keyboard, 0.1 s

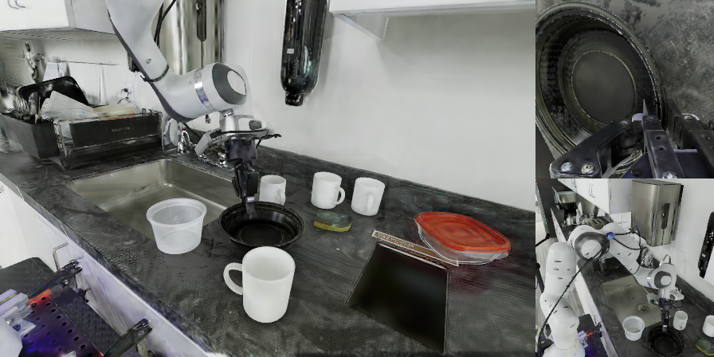R -26 304 565, 20 87 -45, -37 49 79, 12. Camera 499, 3 37 93, 100 -7 0

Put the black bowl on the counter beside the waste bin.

> f3 x12
